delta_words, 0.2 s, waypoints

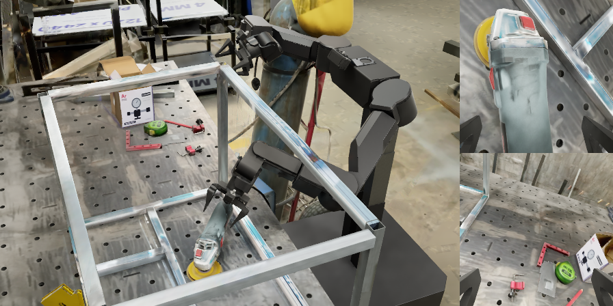R -21 809 1745, -89 33 -31, -41 -29 87, 99. L -32 1052 1206, -50 80 -33, -85 -39 35, 89. Camera 1175, 0 56 83, 100 0 0

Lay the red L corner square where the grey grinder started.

L right 26 up 40 away 6 tipnear 2 cw 8 tipleft 1 open 1
